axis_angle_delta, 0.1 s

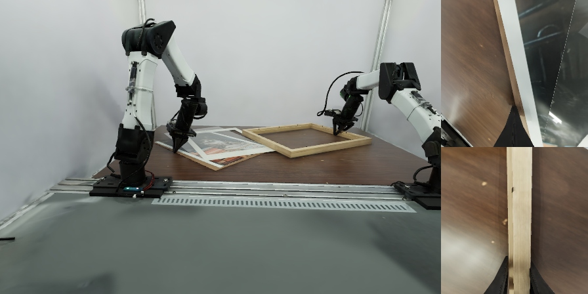R 574 -372 14, 28 17 -94, 48 -88 -2, 26. L 276 355 14, -4 34 -94, 53 -79 -31, 0. Camera -560 130 303, 95 6 -31, 6 -100 0

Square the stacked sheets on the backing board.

right position: 0.0 0.0 0.0; rotation: 0.09 -0.15 0.98 0.1; gripper: 1.2
left position: 1.3 -1.5 -0.3; rotation: -0.82 -0.56 -0.10 4.1
